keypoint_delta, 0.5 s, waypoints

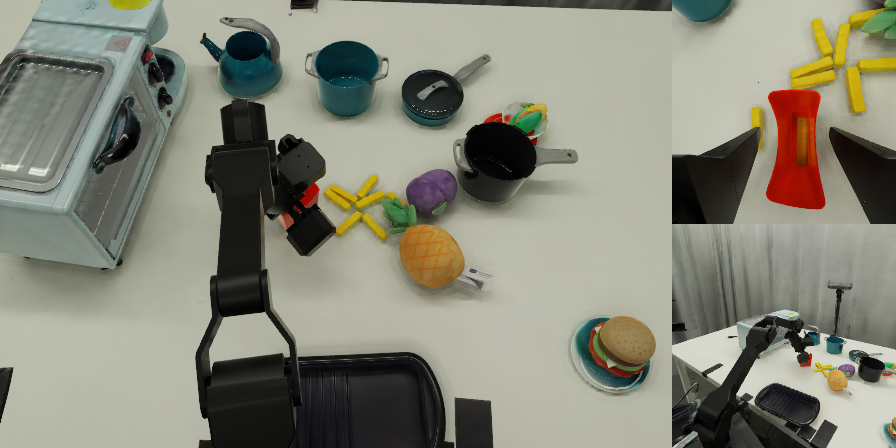R -64 723 446, 27 87 41, 63 16 -76, 63. Camera 769, 0 87 49, 100 0 0

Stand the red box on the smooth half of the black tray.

R500502501523506472478494526
